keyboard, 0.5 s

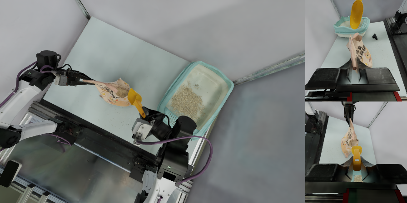R -36 518 19, -76 31 57, 46 -37 81, 21. L -306 648 175, 96 14 -23, -26 24 -94, 12. Camera 907, 1 99 11, 100 -1 0

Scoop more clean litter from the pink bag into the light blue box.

R> d3 r5 w30 k10 e15 j8 x21 L> d14 f13 w74 k17 q1 j4 x12
